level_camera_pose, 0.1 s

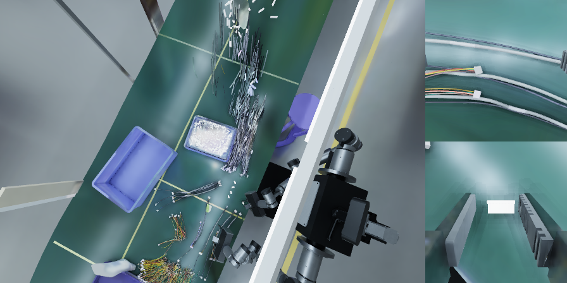R 218 1308 -256, -38 91 -17, -38 1 92, 30. L 20 1207 -421, -26 96 9, 37 1 93, 92. Camera 1331, 0 99 15, 100 0 0
R555827186462591483462501592030 L505802145474596509537501593092

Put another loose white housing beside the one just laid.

R554827187462591484462500592034
